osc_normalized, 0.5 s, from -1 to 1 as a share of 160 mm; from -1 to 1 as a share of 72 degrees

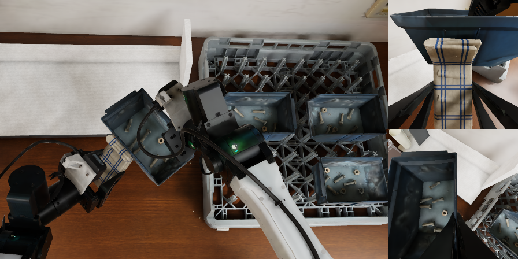R 399 -29 241, 41 39 -83, 62 -78 -5, 3. L 336 101 182, 61 -70 -37, -75 -66 3, 62. Camera 150 9 953, 32 -11 -94, -4 -99 10

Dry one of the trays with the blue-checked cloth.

[0.002, -0.002, 0.003, 0.003, -0.001, 0.000, 1.00, 0.304, 0.240, 0.015, 0.002, 0.000, 0.000, 0.01]
